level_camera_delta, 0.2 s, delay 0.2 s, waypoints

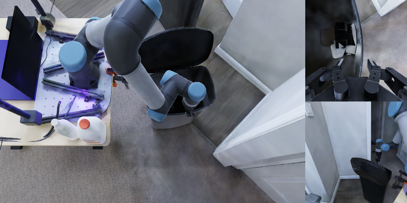R 183 1274 358, -3 100 4, 19 5 -98, 52. Camera 1929, 1 96 29, 100 -1 0

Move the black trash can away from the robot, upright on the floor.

R502512499500500500500
